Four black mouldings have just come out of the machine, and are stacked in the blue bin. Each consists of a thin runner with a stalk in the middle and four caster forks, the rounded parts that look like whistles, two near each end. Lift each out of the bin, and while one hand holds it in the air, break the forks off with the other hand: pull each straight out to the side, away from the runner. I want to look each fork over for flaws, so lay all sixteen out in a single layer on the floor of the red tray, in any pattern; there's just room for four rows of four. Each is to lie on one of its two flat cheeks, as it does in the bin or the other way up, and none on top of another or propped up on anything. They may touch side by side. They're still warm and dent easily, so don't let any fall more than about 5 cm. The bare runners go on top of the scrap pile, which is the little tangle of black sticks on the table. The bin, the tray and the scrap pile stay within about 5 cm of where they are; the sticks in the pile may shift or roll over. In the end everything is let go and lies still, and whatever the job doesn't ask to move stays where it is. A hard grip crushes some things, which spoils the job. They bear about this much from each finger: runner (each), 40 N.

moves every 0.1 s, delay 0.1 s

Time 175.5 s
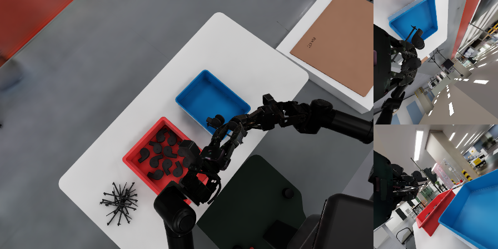C577 R533717300403509479520576439004e672700282 L538692298553526581566427480041e502697171

L466502474493499508490
L464519470486500515490
L462532472482500519490
L465539474480500520490
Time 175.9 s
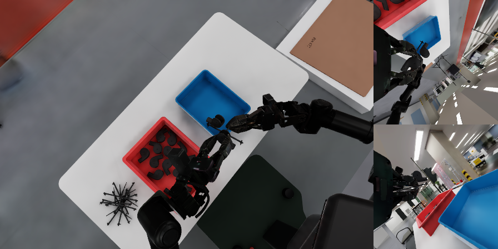C577 R533717300403509479520576439004e672700282 L524699286546548574578437492041e495689167

L467542474479501521490
L467542474479501521490
L467542474479501521490
L467543474479501521490e487467512
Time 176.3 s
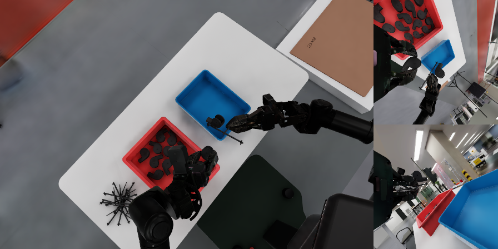C577 R533717300403509479520576439004e672700282 L512717275528580553593463507041e489677171

L467543474479501520490e489468514
L465544472478501521490
L475552475482501517490
L485559479487501513490
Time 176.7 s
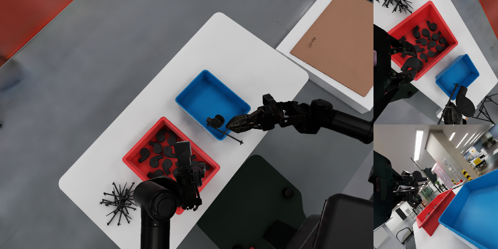C577 R533717300403509479520576439004e672700282 L500736264504596527599493511041e486670176

L497560484492500506490e505515501
L508556491e506516496
L505544494
L504535495
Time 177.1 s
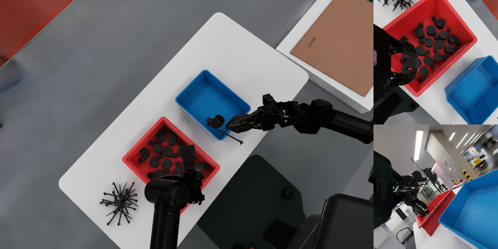C577 R533717300403509479520576439004e672700282 L500759260499598520599499511041e489675178

L501524499
L500520499
L498517500
L499517500e500501500
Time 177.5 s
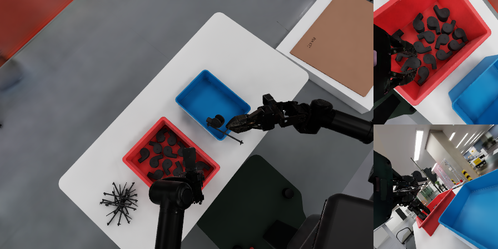C577 R533717300403509479520576439004e672700282 L500767260499598521599498511041e490679178

L499510500e499498500
L497503499
L496499501
L496499501
